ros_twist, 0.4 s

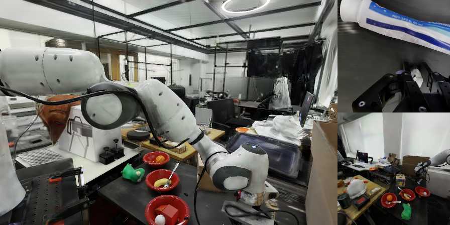R 667 -334 13, 6 2 -100, -34 94 -1, 25. Camera 164 -563 564, 57 80 -21, 82 -58 1

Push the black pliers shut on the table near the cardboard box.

twist: {linear: {x: 0.000, y: 0.000, z: 0.000}, angular: {x: 0.00, y: 0.00, z: 0.00}}
gripper: {position: 0.046}
